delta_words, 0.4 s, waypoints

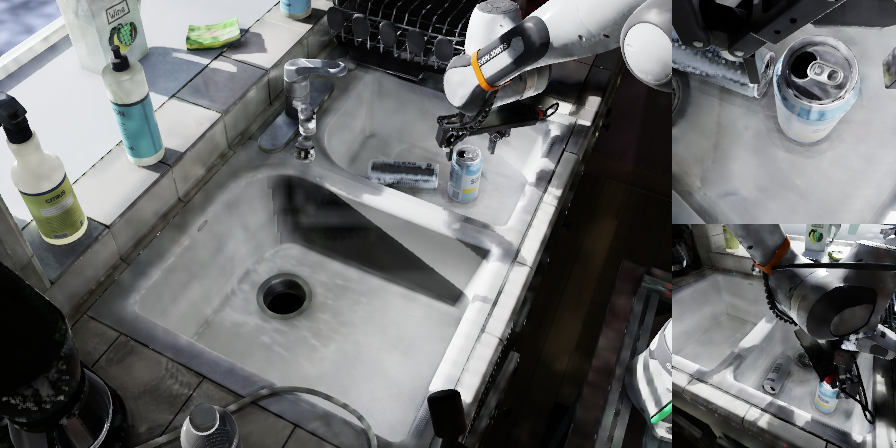R 281 925 1003, 1 100 0, 98 -1 20, 87. Camera 847, 0 75 66, 100 0 0

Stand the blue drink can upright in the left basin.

R left 2 down 23 away 2 tipleft 1
